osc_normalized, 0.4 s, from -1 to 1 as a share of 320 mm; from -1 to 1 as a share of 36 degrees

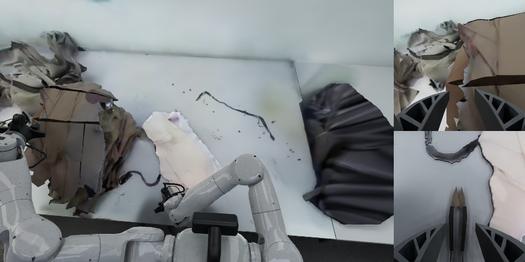R 253 197 27, 43 30 -85, 57 -82 0, 34. L 402 732 391, 80 34 -50, 16 -92 -35, 39. Camera -95 43 1141, 57 3 -82, 8 -100 1

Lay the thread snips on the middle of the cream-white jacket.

[0.001, 0.002, -0.018, 0.000, 0.000, 0.001, 0.25, 0.000, 0.000, 0.000, 0.000, 0.000, 0.000, 0.11]
